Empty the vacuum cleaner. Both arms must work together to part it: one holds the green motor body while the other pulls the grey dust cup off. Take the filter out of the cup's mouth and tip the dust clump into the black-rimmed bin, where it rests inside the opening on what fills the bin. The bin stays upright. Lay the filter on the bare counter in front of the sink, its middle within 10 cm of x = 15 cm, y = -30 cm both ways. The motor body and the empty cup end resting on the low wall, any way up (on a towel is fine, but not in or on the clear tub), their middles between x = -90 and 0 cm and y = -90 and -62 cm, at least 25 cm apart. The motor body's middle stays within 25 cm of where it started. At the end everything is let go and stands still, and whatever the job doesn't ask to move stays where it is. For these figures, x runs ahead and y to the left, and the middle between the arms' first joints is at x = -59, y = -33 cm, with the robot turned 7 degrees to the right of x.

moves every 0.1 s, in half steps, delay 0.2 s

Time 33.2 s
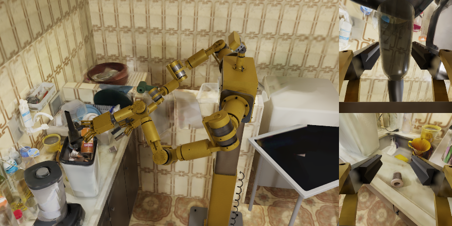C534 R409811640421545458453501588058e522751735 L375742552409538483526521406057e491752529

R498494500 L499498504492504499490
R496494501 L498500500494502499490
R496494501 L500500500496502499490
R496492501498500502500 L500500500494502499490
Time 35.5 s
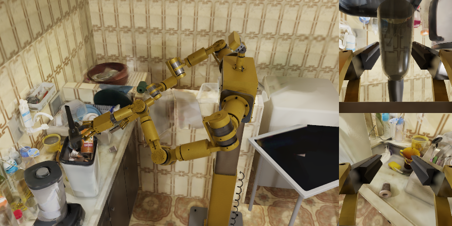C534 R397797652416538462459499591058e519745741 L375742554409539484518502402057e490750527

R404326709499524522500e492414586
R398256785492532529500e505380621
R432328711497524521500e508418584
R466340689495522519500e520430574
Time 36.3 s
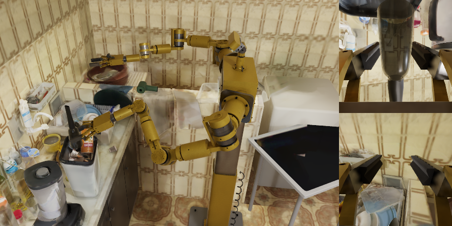C534 R363723742400507495495500600058e517709777 L375742554409539484518502402057e490750527

hold
hold
hold
hold
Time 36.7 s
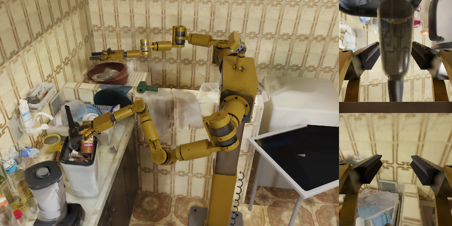C534 R363718748400505496496501600058e519707781 L375742554409539484518502402057e489747529

L495472551500510502490e492482517
L492406659499532506490e475438550
L503352728500544512490e467404571
L516364688502536512490e478416560
L512430583501516506490e492460527
L502478516
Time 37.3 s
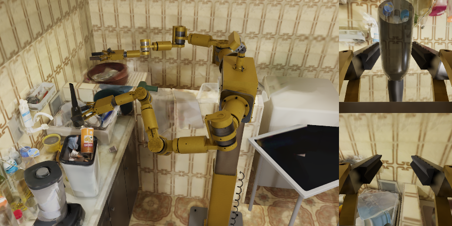C534 R363718748400505496496501600058e519707781 L375723585406534504497501400057e485738536

hold
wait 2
L502498512498502502490e500502500
L507494550499510504490e501500508
L515492597499520506490e504496518
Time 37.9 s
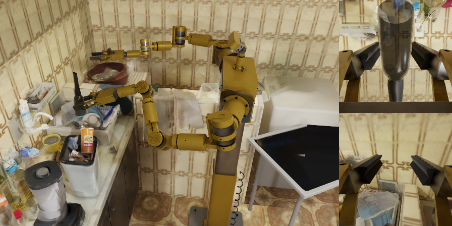C534 R363718748400505496496501600058e519707781 L376718593406532508491501400057e484733540

L530492643497528508490e506492527
L550496685497536510490e507488535
L572500716497542510490e510486543
L600510737495548511490e515484550
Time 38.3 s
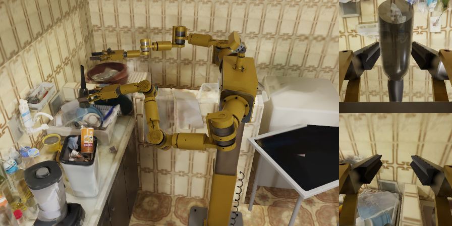C534 R363718748400505496496501600058e519707781 L380716615407527523476498403057e485732544

L632522750497554508490e518484554
L660536752497558506490e522484556
L687552741495558505490e524484559
L711566723494560503490e529484561
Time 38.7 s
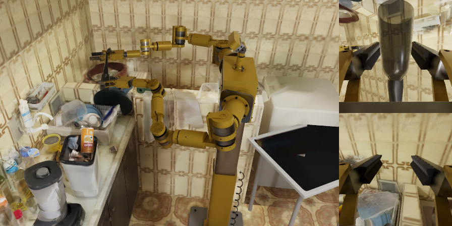C534 R363718748400505496496501600058e519707781 L404719667420522556441494419057e488729554

L729578698494560501490e530484558
L735588667494556497490e534484558
L735594637491554495490e536484556
L724596604489550495490e537486551
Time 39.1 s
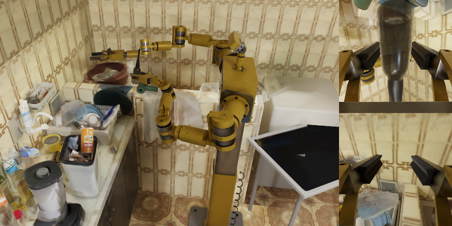C534 R363718748400505496496501600058e519707781 L450734713452524585412492453057e494726566

L712592575489546493490e537490545
L693586552491542493490e534490542
L668576531491536493490e531492534
L635570516489530495490e528494530
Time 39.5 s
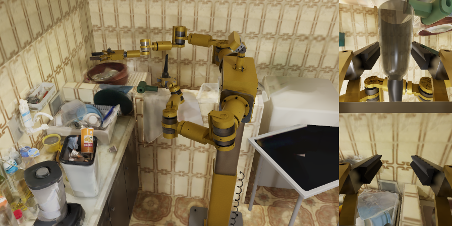C534 R363718748400505496496501600058e519707781 L497754734488532594401496488057e501723576

L608554507493524495490e523496523
L575538502495516497490e516496516
L540522500496508501490e510496511
L514508500e505498505
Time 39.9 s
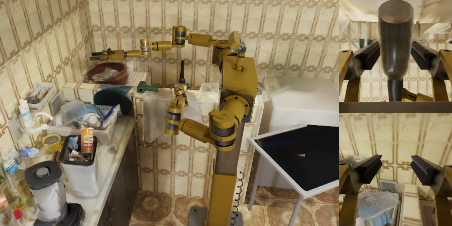C534 R363718748400505496496501600058e519707781 L524768737509537592400501509057e507722582

L504500499
hold
hold
hold
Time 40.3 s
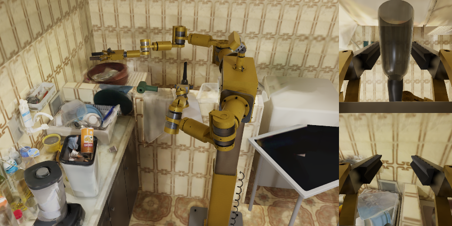C534 R363718748400505496496501600058e519707781 L528770737511538592401500512057e508722583

hold
L500516502e504516499
L500544502e512544498
L502552500e514548498
L504530497e508526499
L502508498
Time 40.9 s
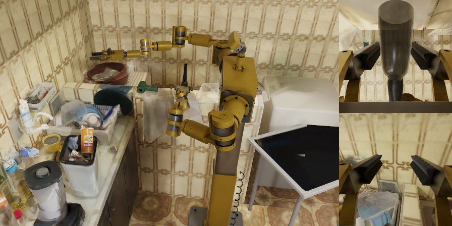C534 R363718748400505496496501600058e519707781 L527776737511539592401499512057e509726583

L502502500
hold
hold
L500500500500500498525
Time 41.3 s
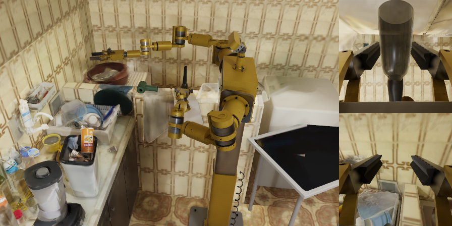C534 R363718748400505496496501600058e519707781 L527777737511539592401500512057e510729583

L500500500500500500525
L498500500500500500522
L502500500500500498507
hold
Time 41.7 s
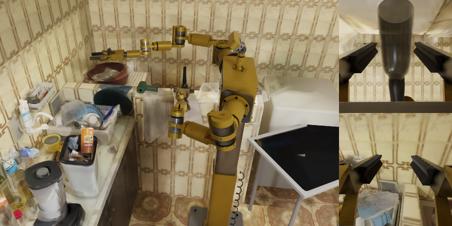C534 R363718748400505496496501600058e519707781 L528777737511538592401500512077e510729583

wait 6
L497498492e491500493
L490490473e470492476
L487476451e450482457
L475460435e435474442
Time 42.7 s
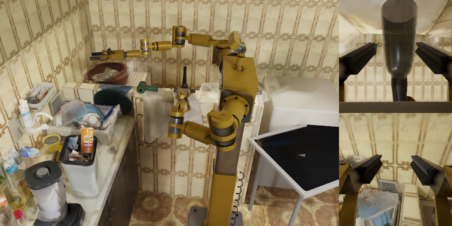C534 R363718748400505496496501600058e519707781 L530776735512538591401502513079e507728580

L474446429e437472436
L481444436e447474441
L486460458e468484460
L494482483e488494484
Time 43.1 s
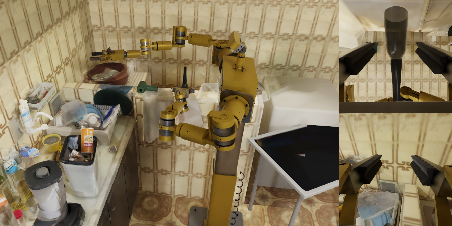C534 R363718748400505496496501600058e519707781 L526768723512539591401501513079e497724571

L498496498
hold
hold
hold
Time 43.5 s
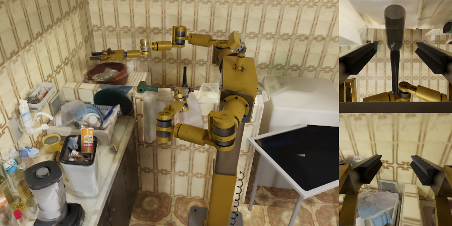C534 R363718748400505496496501600058e519707781 L525764719512538592401501512080e494722567

hold
hold
hold
hold
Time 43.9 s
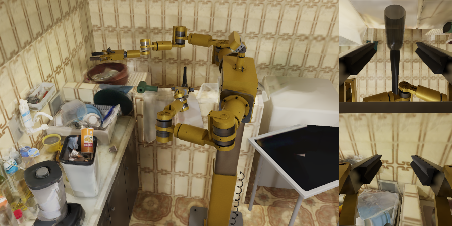C534 R363718748400505496496501600058e519707781 L525764719512538592401501512080e494722567

hold
hold
hold
hold
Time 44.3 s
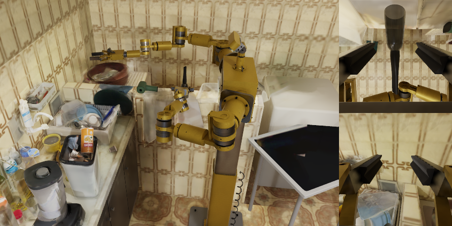C534 R363718748400505496496501600058e519707781 L525764719512538592401501512080e494722567

hold
hold
hold
hold
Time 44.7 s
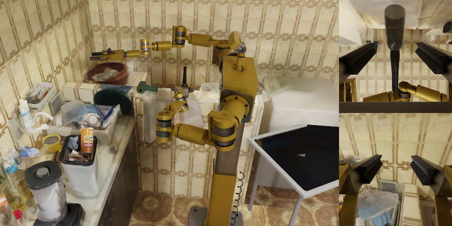C534 R363718748400505496496501600058e519707781 L525764719512538592401501512080e494722567

done
